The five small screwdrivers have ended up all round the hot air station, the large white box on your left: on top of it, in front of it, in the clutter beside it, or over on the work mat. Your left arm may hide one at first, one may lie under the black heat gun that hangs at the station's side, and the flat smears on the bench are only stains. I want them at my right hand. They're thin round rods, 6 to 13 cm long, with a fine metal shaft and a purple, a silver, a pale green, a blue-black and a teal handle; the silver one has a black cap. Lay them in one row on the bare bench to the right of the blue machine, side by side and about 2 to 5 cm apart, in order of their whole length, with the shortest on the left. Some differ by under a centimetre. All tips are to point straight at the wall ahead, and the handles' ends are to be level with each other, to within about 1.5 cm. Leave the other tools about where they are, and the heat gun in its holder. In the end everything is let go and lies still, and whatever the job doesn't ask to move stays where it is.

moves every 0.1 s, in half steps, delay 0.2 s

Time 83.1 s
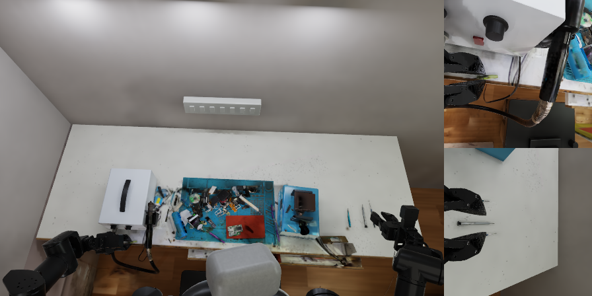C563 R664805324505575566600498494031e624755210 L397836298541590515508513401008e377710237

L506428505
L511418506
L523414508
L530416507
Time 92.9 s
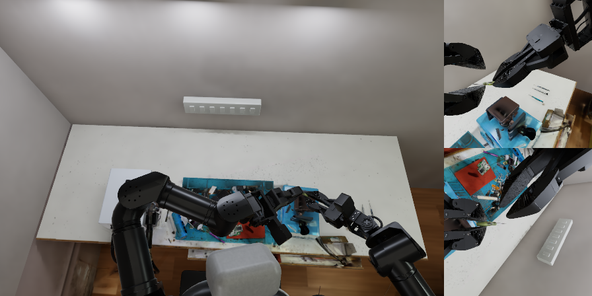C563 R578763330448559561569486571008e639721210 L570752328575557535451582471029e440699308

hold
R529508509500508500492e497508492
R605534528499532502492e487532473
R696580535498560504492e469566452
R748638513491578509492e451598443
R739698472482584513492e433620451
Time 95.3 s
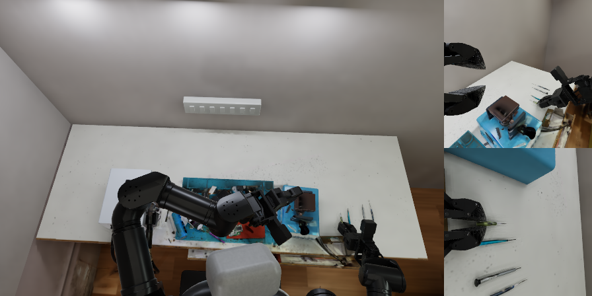C563 R637836319499573568600506495008e614760199 L570752328575557535451582470029e440699308

R500502500500500500509
R500500500
R500472500
R498442499
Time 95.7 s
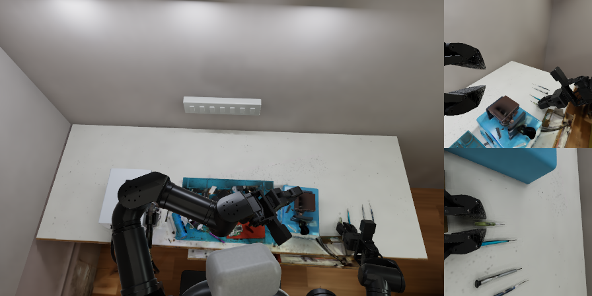C563 R637836319499573568600506495017e614760199 L570752328575557535451582470029e440699308

R504404502501498498514
R505386503501498498514
R506376505502500496511
R504376505502500496505
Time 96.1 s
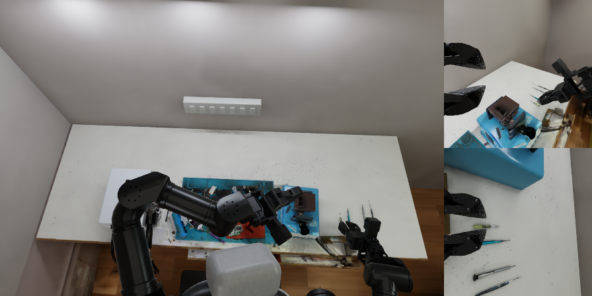C563 R636824319498574567600507496023e616757198 L570752328575557535451582470029e440699308

R505422507
R507466508
hold
hold
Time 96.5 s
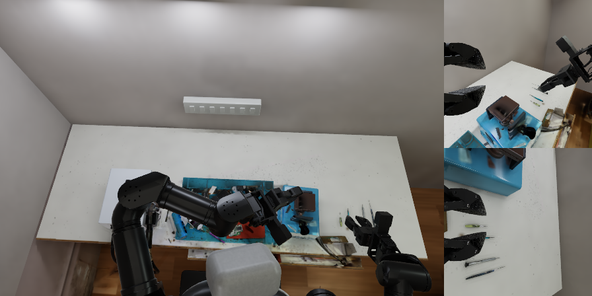C563 R636805319499574568600505496031e619755199 L570752328575557535451582470029e440699308

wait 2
L470542509494496508500e487510500
L390650521470484532500e457532496
L282770510442470558500e423558487
L338692503458476541500e445542489
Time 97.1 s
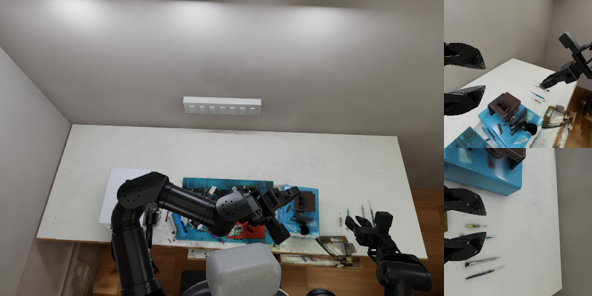C563 R636805319499574568600505496031e619755199 L565759329571562533448578465029e438701307

L301702457449474546500e436548480
L236732393429470558500e418558466
L298676412445476544500e438546472
L345614403456484531500e453534473
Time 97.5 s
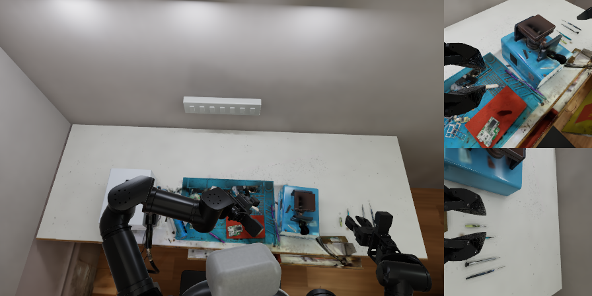C563 R636805319499574568600505496031e619755199 L524804323538592514436536432029e426710304

L376578413465486524500e462524478
L414556439476490517500e474516484
L483510489495498504500
L502500505
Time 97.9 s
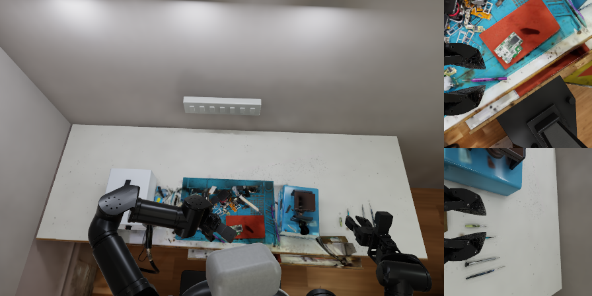C563 R636805319499574568600505496031e619755199 L493828304516598487441499419029e415717299

L502498505
L503498504
L503498504
hold
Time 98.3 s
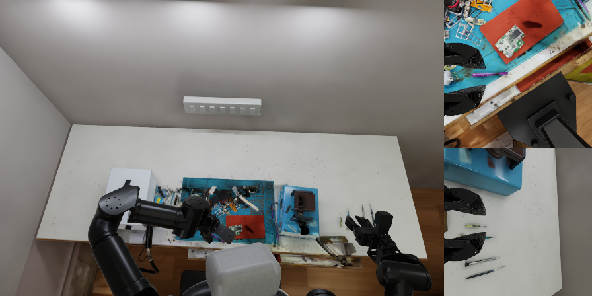C563 R636805319499574568600505496031e619755199 L492829303514598486442497419029e415718299

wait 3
L500510504500498500500
L499522506500496500500
L500528504498496499500
L501528503498496499500
L498526504
L496522498
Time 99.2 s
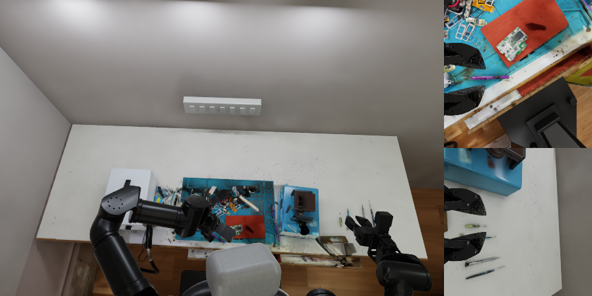C563 R636805319499574568600505496031e619755199 L492832305515598487444497417029e416720299

L496520498
L495518497
L497512496500500500488
L497506496500500500488
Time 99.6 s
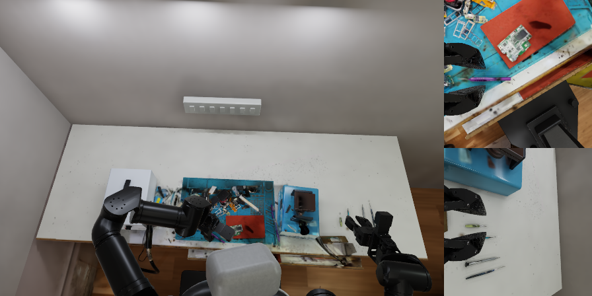C563 R636805319499574568600505496031e619755199 L491836306515598487445498417029e416722299

L499504497500500500474
L498504495497500501479
L497504494497500501488
L497502494497502501493
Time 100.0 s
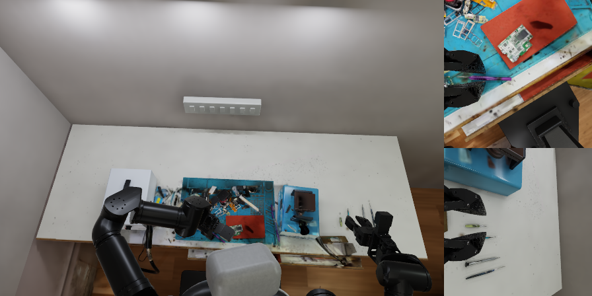C563 R636805319499574568600505496031e619755199 L491837307516598487445498417010e416722299

L500488491500502500493
L502474492500500500493
L511452492
L514440496
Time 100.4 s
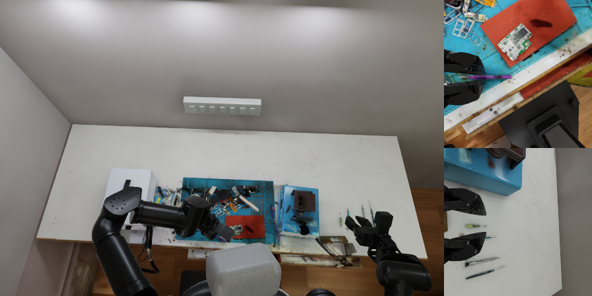C563 R636805319499574568600505496031e619755199 L491836305515598487445497417008e416721299

L513458498
L506484501
hold
hold
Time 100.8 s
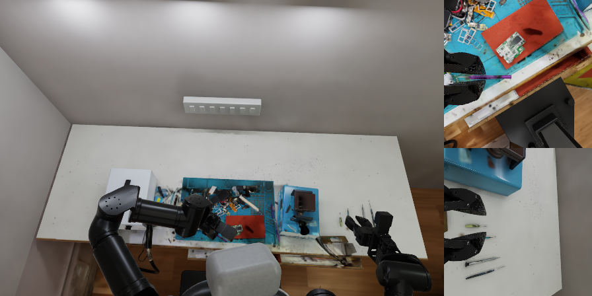C563 R636805319499574568600505496031e619755199 L493828305516598487445498417008e416718300

L527486526511506497493e512496507
L606444590541520483493e546486524
L712374647573536464493e584474542
L659398597550526474493e564480529
L693354576556528466493e576476527
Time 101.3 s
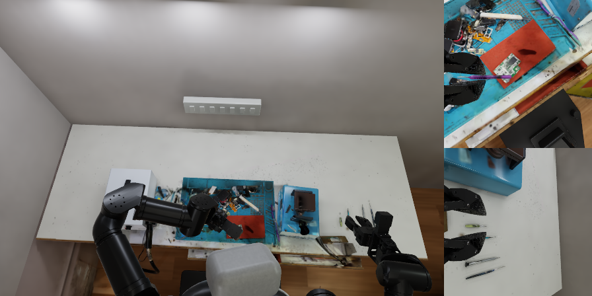C563 R636805319499574568600505496031e619755199 L507820317523597505438519424008e421716302

L753284574576536450493e601470528
L696326535552530462493e576474519
L646354493536522469493e560480511
L617376492533518472493e551486506
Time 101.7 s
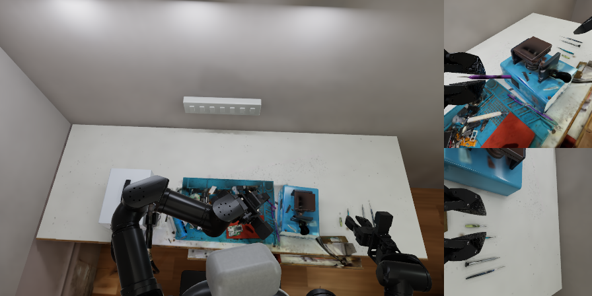C563 R636805319499574568600505496031e619755199 L549787335553577537436564457008e437711308

L580414485521514482493e532488503
L514484494
hold
hold
